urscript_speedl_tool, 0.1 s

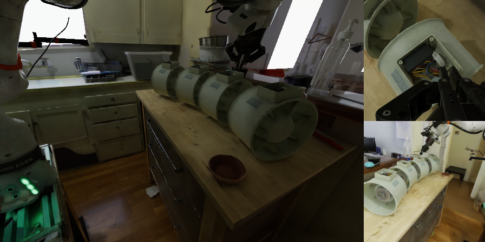R 223 63 606, 9 80 60, 98 5 -21, 10. Camera 321, 1 45 89, 100 -3 0

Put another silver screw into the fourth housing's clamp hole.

speedl(in_tool([0.025, -0.066, -0.077, -0.09, -0.23, -0.20]), a=5)
rq_move(197)
